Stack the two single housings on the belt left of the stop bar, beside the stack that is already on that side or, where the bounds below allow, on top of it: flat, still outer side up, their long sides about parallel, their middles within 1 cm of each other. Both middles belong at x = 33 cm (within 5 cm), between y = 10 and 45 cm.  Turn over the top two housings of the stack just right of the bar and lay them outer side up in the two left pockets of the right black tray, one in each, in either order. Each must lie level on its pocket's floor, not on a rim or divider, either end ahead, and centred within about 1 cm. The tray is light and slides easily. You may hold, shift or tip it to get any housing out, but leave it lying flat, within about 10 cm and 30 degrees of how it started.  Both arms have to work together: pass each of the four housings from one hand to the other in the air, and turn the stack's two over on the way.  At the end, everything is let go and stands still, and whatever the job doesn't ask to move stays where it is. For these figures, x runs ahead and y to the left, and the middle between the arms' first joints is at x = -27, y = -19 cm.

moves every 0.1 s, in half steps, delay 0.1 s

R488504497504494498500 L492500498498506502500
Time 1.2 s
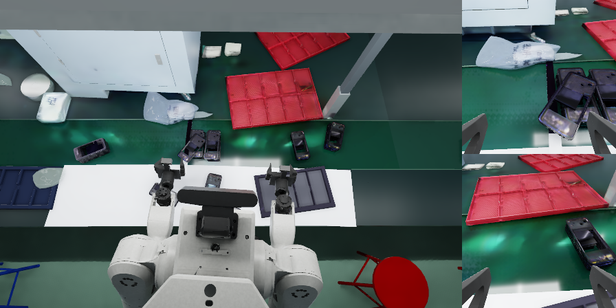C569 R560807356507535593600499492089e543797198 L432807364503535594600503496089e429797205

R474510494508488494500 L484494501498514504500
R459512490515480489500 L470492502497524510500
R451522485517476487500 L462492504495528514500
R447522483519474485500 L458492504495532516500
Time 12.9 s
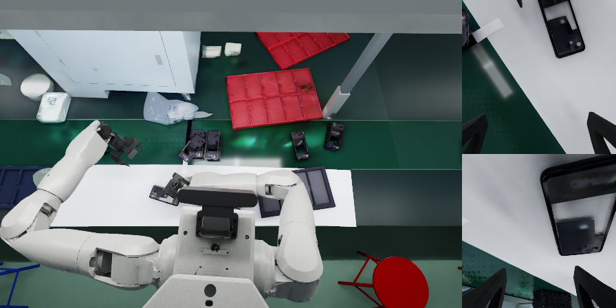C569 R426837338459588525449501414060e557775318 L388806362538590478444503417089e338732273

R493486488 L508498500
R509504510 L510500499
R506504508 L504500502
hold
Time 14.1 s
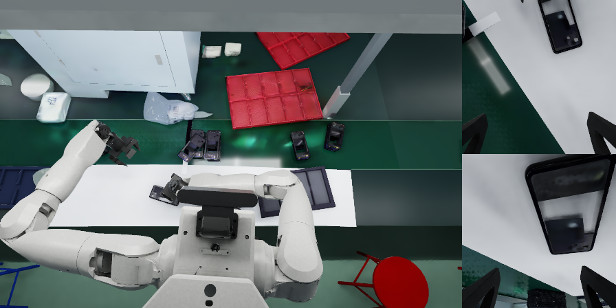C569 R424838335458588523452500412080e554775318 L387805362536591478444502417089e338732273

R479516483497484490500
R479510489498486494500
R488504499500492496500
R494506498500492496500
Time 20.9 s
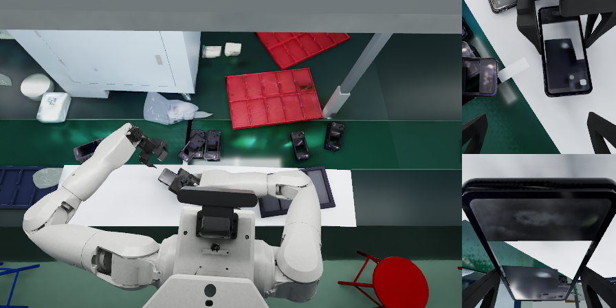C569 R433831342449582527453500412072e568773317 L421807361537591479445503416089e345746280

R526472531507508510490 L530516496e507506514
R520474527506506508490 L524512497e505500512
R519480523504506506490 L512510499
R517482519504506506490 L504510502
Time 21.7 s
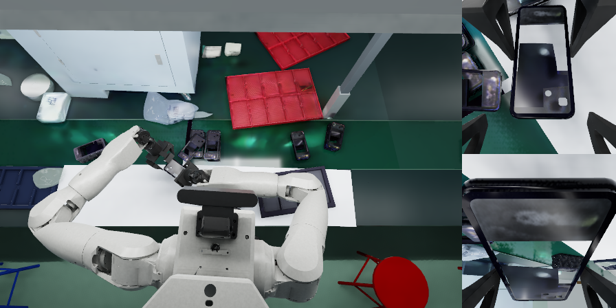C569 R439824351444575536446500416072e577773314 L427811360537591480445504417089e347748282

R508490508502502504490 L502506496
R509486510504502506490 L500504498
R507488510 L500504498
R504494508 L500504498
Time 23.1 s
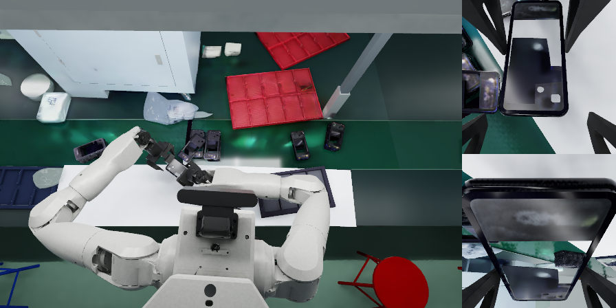C569 R441823351443573538445500417072e579773312 L427813360536591480445503417089e347748282

L524514493
L522510493502502502500
L512506497
L506506498
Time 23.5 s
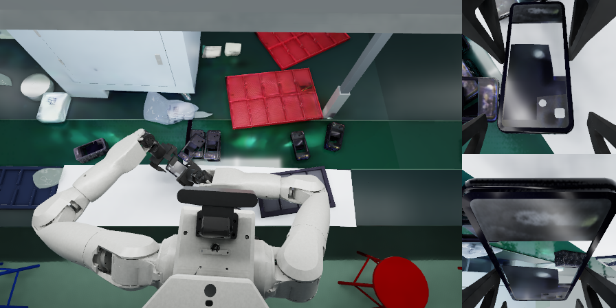C569 R441823351443573538445500417072e579773312 L430815359535592481444504417089e348750282

L504510500
L504514498
L504516498
L502508498
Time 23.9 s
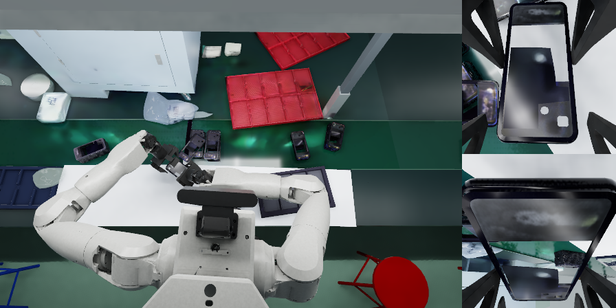C569 R441823351443573538445500417072e579773312 L431817358534592481444504418089e349751282

hold
hold
hold
L500498502500498500475
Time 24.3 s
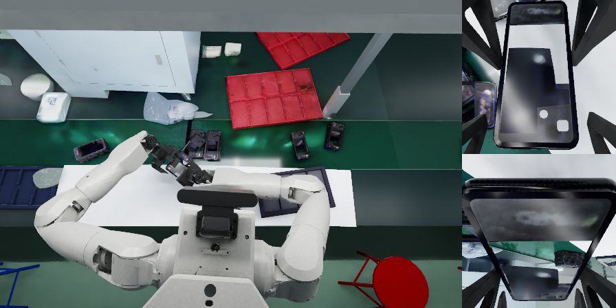C569 R441823351443573538445500417072e579773312 L431818358534592481444504417089e349752282

L500498502500498500475
L498500500500500500486
L498500500500500500492
L500500500500500500492
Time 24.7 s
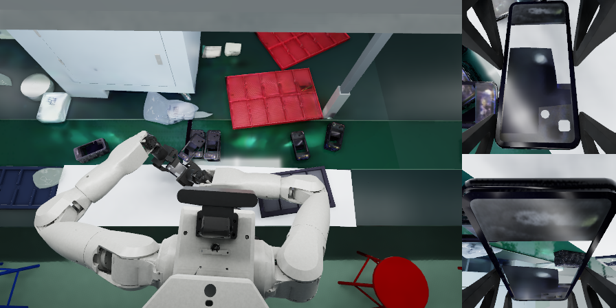C569 R441823351443573537445500417072e579773312 L432818358535592481444504417073e349752282

L500500500500500500492
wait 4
R500502500498502500518
R500502500498502500518
R500500500500500500514
hold
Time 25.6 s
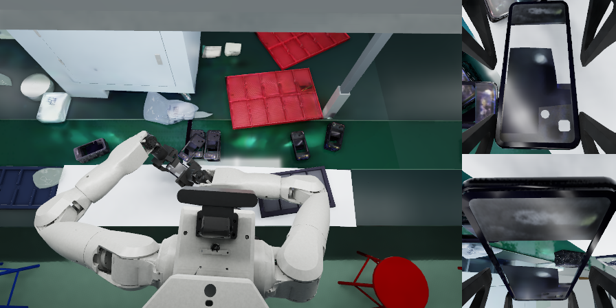C569 R441823351443573537444499417088e579774311 L432818358535592481444504417073e349752282

hold
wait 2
R514484491498502498500 L481498513500496500490
R527470484496504496500 L461496526500492498490
R544466471486512497500 L448498539502480494490
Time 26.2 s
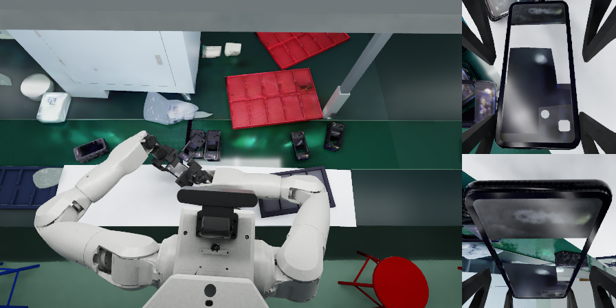C569 R442821350444574537444499417089e580774311 L431818359535592481445504417073e349751282

R562478466480520493500 L443498545502470494490
R566498456473524492500e537502474 L446504537500464492490
R561512450471524492500e533498482 L454508533499464490490
R556514461471526492500 L462510528499464490490
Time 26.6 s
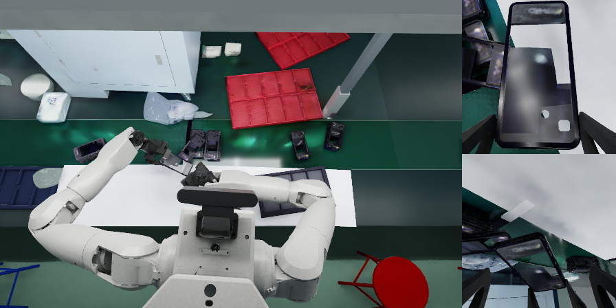C569 R453818343453582533433490427089e586775306 L421818368544589490463508407073e347749279

R555508475475528491500 L464510528498462492490
R552516471473528492500 L468508528499462490490
R552526457470526494500e525498482 L468506528499462490490
R552526459470526494500e527496484 L465508526499462490490
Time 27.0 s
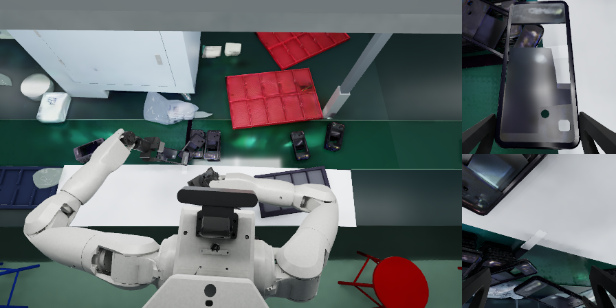C569 R464820338464590525419483444089e590776302 L416819374552585503489510401073e345748276

R556518471473526490500 L465508526499462490490
R555512481477528489500 L465508526499464490490
R550518469473528492500 L465510524497464490490e499510478
R552524461471528492500 L467510526499462490490e501514478
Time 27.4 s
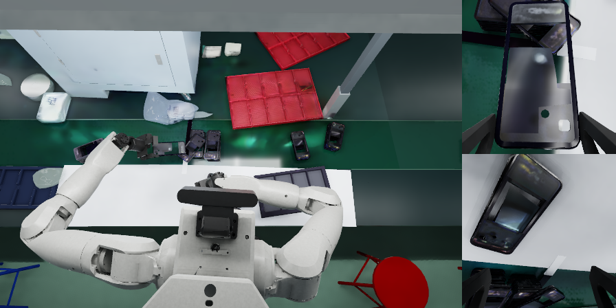C569 R474823332473595513409479464089e594776299 L409819380556581518516510402073e344747272

R554526463471528492500 L471512526499462490490
R554520467471526492500 L475520520497464488490
R554520469471526492500 L477524521497464488490
R554520469473528492500 L477538523499464490490
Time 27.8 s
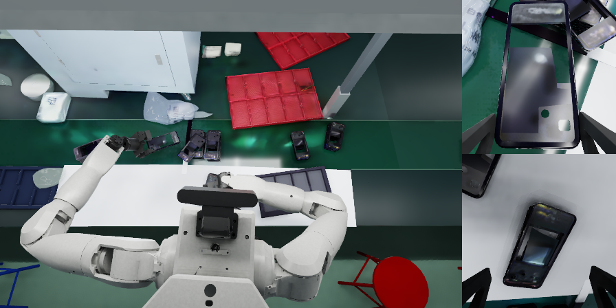C569 R484827325479598498403479486089e599776294 L403821387555577533543508410073e344749268

R554522467473528490500 L475552523499464490490
R552522467473526490500 L488570509497472490490
R548522471475524491500 L500582500498480492490
R537516480484518495500 L506562500498488494490
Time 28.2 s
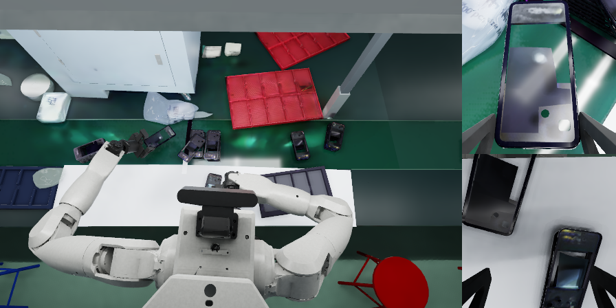C569 R493830319483597483402484507089e603776289 L398830391550574545562506422073e347756266

R539518478482520493500 L504548504500494496490
R541518474477522491500e528482492 L500540508502496498490
R531516482484516495500e522480503 L499524510
R532514492488514495500 L498518508
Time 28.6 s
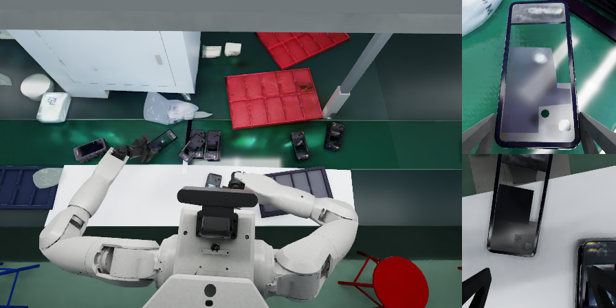C569 R500834313485595471403491522089e607775285 L398841391550573547566503425073e352763265

R528508500490514495500 L502514506502498500490
R526512494488514495500 L504514504e514518497
R519514491490512495500 L506510502
R517516489490510495500e510488503 L506504500
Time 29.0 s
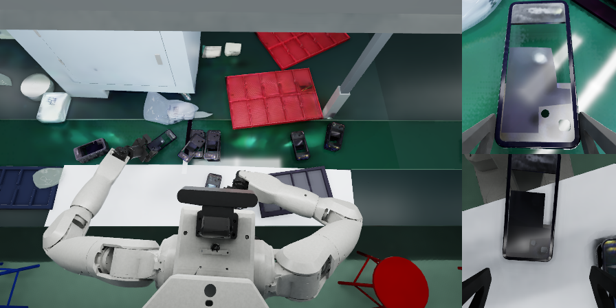C569 R504835313484593466405495531089e610773285 L398844392549573548567505426073e353765265

R513512489490508497500e510486507
R512506497494504498500
R505504512500506500500
R498510508498506500500
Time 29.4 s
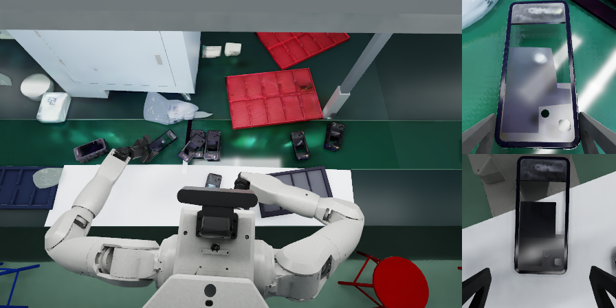C569 R506838310485591461406499535089e611772285 L398844391549573548567504426073e354766265

R496512502496504500500
R496508500
R494502498e498496508
R496500496e500494508
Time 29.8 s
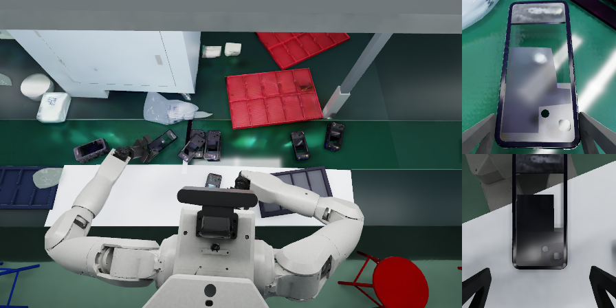C569 R506839311484590461407500538089e611772285 L398844392549573548567504426073e354766265

hold
R500498508
R500498506
hold
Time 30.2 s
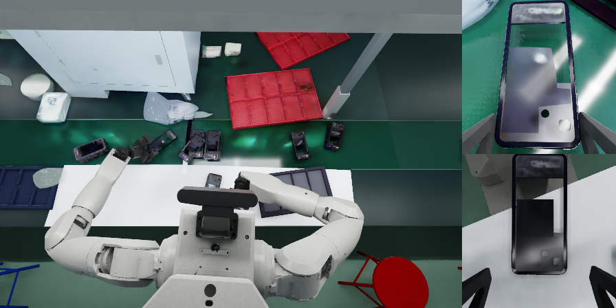C569 R506840310484590460407500537089e611771286 L398844392549573548567504426073e354766265

hold
hold
R500520494500500498500 L500520500
R499538488 L502536500500500498490
R499536486500498496500 L502534500
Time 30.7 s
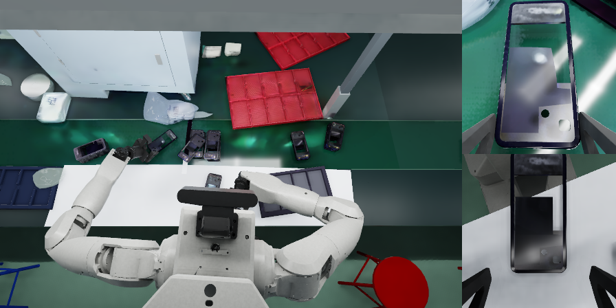C569 R506841311484591461407500538089e611771286 L397845392549572549567505426073e354766265

R497530486 L510526497
R495528490 L508516500
R498528492 L502512502
R500526492 L500512502
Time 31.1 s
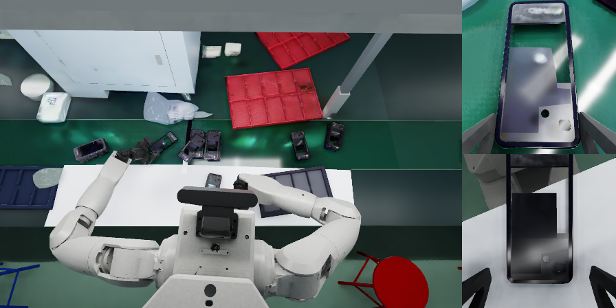C569 R506847310485591461407501538089e609773285 L398850391550572548567504426073e357769266

R499520490 L502512500
R500518492 L504508500
R500516492 L504504500
R500518494
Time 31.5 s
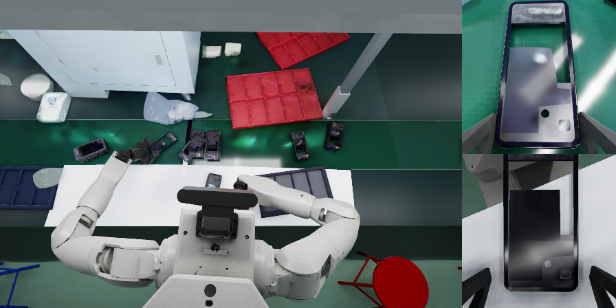C569 R506850309485591461407502538089e608774285 L398852391549572548567504426073e357769266

R498516494
R498510494
R498506494
R498504494
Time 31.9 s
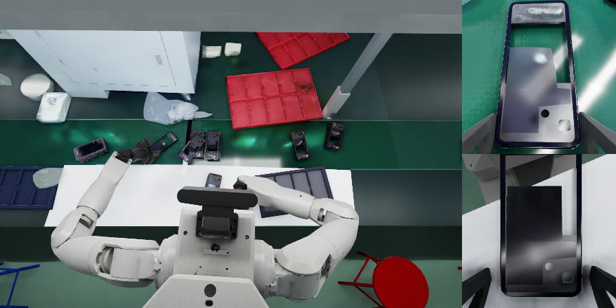C569 R506853309486591461407502538089e608775285 L398852392549572548567504426073e357769266

R500502494
R500502494
R500502494
R500502494
R500502494
R500502494
R500502496
R500502496498500498475 L500500500500502500518
R500502496500500498475 L500500500500502500518
R494502500500500502486 L498498500500500500514
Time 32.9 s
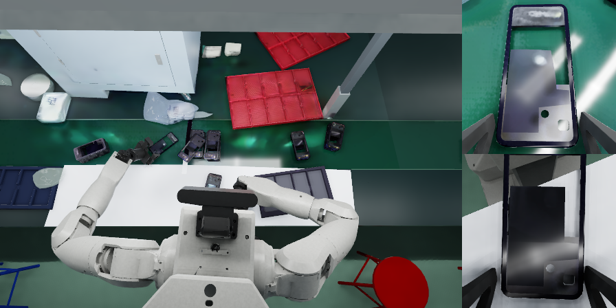C569 R506853308487591460407503537076e608775284 L398852391550572548567504425082e357769266

R498502502500500502491
R498502502500502500491
R498502502500502500491
hold
R501476510502506500490 L494480494
R501448516502512500490 L489458489
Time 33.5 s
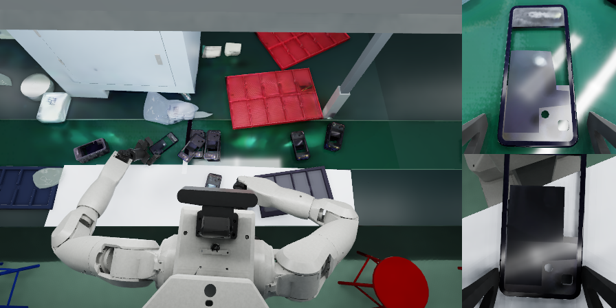C569 R506852308486591460407503537073e608775285 L399852391550572548566504425089e357769266

R486428539502518500490 L500440468498502500500
R474426564504524500490 L507432453500504502500
R463444580504524500490 L529446440500506500500
R456456575502520500490 L538468436498506500500
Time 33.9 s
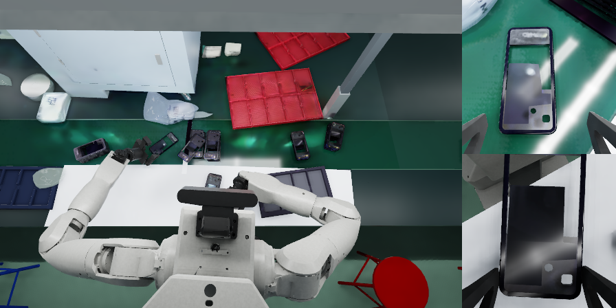C569 R503842314481591462413502550073e608774286 L400839387551571548565504425089e351762261

R456468569502518500490 L540478438496506500500
R473478548502512500490 L527488456
R473478550502512500490 L530486458498504500500
R467474560500518498490 L530478460
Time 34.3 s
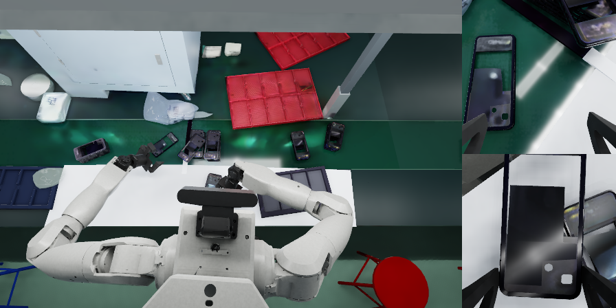C569 R495837324476591465419501559073e602775292 L408835376553572545563502422089e346756256

R462470574502522498490 L541470449500504500500
R467470556502514502490e476490537 L531486456
R469472552502512502490e478488537 L529488456498504500500
R469474560502518498490 L533480454500504502500e491482477
